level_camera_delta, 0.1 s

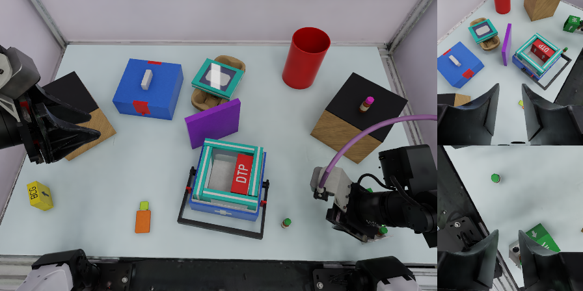R 242 582 123, -45 87 20, 39 -1 92, 33. L -218 373 230, 76 38 52, 57 0 -82, 36. Camera 707, -1 89 45, 100 1 0

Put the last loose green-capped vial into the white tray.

R439511513505452498501 L500500500500500500501
